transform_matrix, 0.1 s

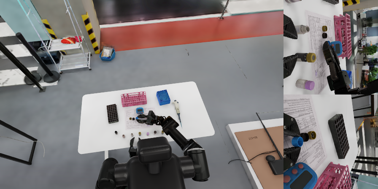R 505 65 20, 38 83 -41, 91 -42 -1, 20. L 317 88 28, 94 -17 -31, -18 -98 0, 34. Camera -100 46 1366, 54 -3 -84, -10 -99 -3
right matrix: 0.180 0.908 0.378 0.505 0.373 -0.418 0.828 0.065 0.910 -0.008 -0.414 0.020; gripper: 0.020
left matrix: 0.300 -0.180 0.937 0.317 -0.059 -0.984 -0.170 0.088 0.952 -0.004 -0.305 0.028; gripper: 0.034

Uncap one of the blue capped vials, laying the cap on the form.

right matrix: 0.176 0.909 0.378 0.506 0.371 -0.417 0.830 0.070 0.912 -0.006 -0.411 0.016; gripper: 0.007
left matrix: 0.307 -0.189 0.933 0.316 -0.063 -0.982 -0.178 0.080 0.950 -0.004 -0.313 0.029; gripper: 0.035
